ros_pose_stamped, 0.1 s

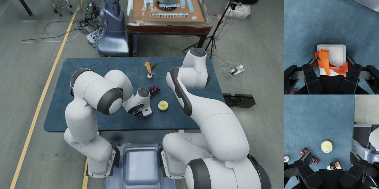R 328 -253 318, 1 -2 -100, -100 -2 -1, 85. L 296 -21 12, 1 1 -100, -41 91 0, 59. Camera -152 -4 1115, 49 -1 -87, 1 -100 2
right_pose: {position: {x: 0.3284, y: -0.2534, z: 0.3179}, orientation: {x: 0.714, y: -0.700, z: 0.010, w: 0.004}}
right_gripper: {position: 0.0849}
left_pose: {position: {x: 0.2964, y: -0.0212, z: 0.0124}, orientation: {x: -0.211, y: 0.977, z: 0.002, w: 0.005}}
left_gripper: {position: 0.0589}

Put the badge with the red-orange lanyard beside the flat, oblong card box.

left_pose: {position: {x: 0.2908, y: -0.0179, z: 0.0047}, orientation: {x: -0.211, y: 0.977, z: 0.009, w: -0.001}}
left_gripper: {position: 0.0185}
